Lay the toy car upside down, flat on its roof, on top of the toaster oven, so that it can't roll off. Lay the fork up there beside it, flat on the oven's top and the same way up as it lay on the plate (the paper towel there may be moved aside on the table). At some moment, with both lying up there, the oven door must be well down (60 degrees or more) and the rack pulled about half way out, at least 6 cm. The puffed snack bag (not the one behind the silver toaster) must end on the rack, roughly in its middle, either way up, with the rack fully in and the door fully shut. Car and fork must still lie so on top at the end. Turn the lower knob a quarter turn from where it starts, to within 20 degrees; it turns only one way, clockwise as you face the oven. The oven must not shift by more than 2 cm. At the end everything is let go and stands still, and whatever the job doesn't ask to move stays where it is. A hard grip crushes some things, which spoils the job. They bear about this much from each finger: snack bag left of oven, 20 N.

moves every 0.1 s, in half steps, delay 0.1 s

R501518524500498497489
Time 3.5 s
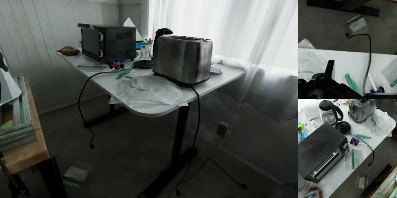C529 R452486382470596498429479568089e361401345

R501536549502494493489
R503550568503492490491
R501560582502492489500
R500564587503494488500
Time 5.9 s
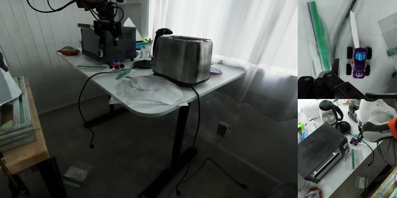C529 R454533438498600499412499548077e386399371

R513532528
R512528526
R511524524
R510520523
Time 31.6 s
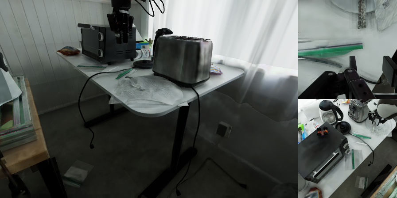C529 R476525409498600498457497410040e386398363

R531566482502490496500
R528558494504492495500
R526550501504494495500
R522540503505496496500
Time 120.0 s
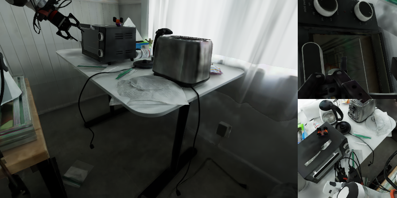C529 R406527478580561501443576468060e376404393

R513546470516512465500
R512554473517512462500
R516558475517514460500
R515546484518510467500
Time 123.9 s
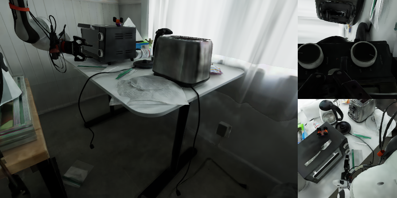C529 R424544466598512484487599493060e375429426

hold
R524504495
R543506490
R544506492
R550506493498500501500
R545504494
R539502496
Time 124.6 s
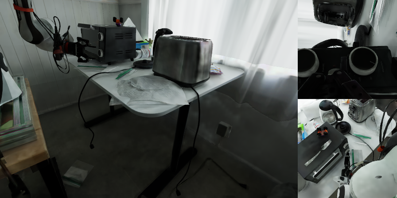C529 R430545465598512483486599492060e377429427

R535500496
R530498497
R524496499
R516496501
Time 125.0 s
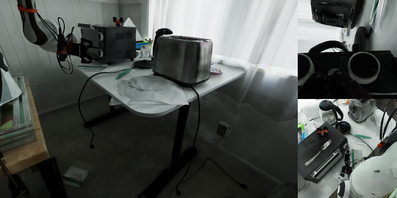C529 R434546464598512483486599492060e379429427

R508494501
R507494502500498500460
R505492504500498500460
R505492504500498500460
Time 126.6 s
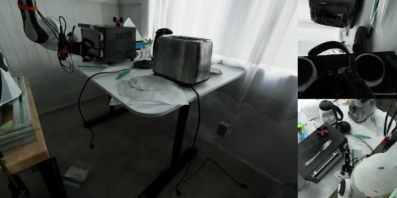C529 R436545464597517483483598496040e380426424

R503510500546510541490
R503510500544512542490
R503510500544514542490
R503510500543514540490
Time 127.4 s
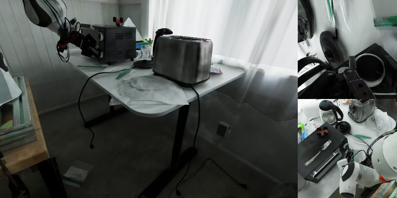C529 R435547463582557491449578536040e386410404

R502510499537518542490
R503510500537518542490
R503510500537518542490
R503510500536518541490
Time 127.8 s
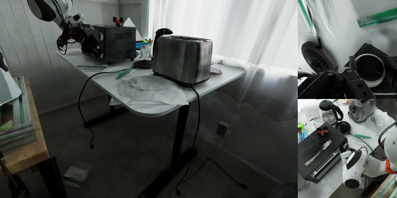C529 R435548464567574499438558552040e388405394

R503508500536518541490
R503508500536518541490
R503508500536518541490
R503508500536516538490
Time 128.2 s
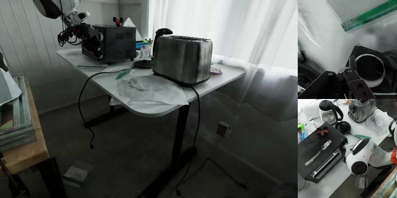C529 R434549464550586509431533565040e390403388

R503508500538516537490
R503508500536516535490
R504508499525514524490
R506506498514512515490
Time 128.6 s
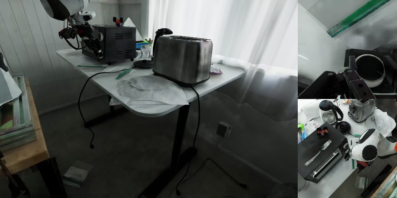C529 R433549465533591525430506571040e393403386

R506506498505510506490
R508506497501508502490
R508506497501508502490
R508506497501508502490
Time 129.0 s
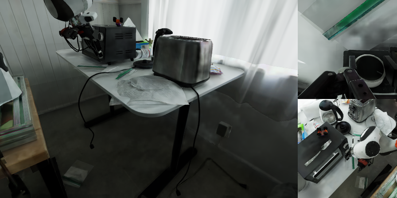C529 R433549465529591528430501572040e395404386

R508506497501508502490
R508506497501508502490
R508506497501508502524
R508506497500508500524
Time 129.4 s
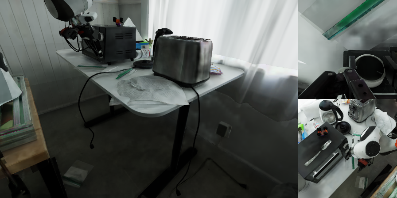C529 R433549465529591528430500572040e395404386

R508506497500508500524
R509506498500508500518
R510504500500506500509
R508502501
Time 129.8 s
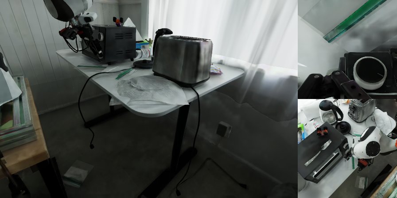C529 R433550464529592527432499574064e395404386

R508502504
R506502505
R505500506
R505500506
R505500506
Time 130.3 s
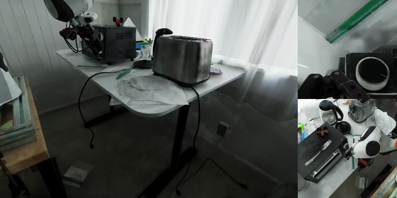C529 R434550464529592527433499574064e395404386

R502500503
R491488502487498490500
R480476500474496479500
R466464498466490471500
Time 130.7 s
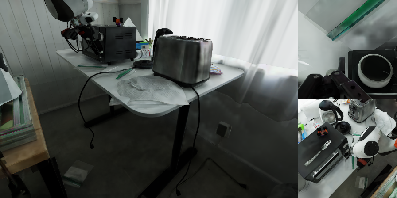C529 R435550465532592524434503575064e395404386

R453454490460488467500
R451446481459486466500
R458444477458488467500
R462444476458488467500
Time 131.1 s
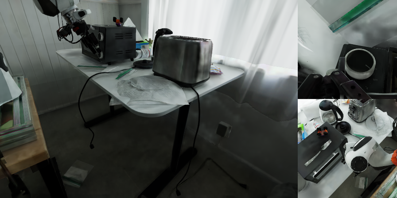C529 R430546466546588508434528570064e388402386

R468444481456488468500
R479458488469490478500
R486472495482492489500
R498486497490496497500
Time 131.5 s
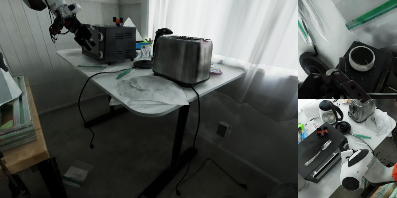C529 R425539464559580495438550561064e383401385

R502492493493496500500
R501494494493498500500
R502494496
R500494497
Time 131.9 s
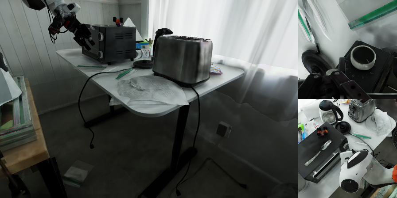C529 R425539464560579493438552559064e382401385

R500494500
R497496500
hold
hold
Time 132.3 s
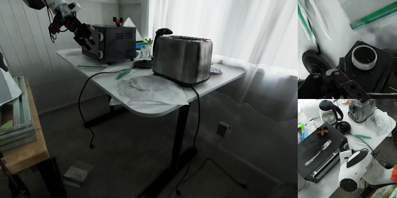C529 R425538463560580492437553557064e382401385

hold
hold
hold
hold
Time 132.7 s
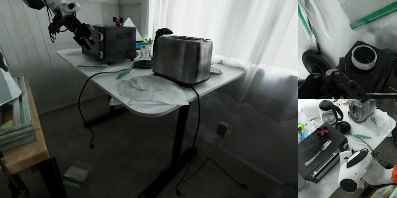C529 R425538464560580492437553557064e382401385

hold
hold
hold
hold
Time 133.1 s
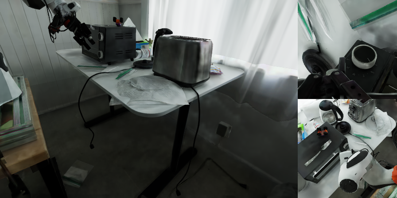C529 R425538464560579493437553557064e382401385

hold
hold
hold
hold
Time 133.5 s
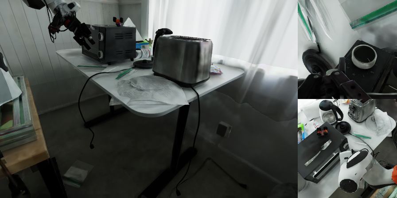C529 R425538464560579493437553557064e382401385

done
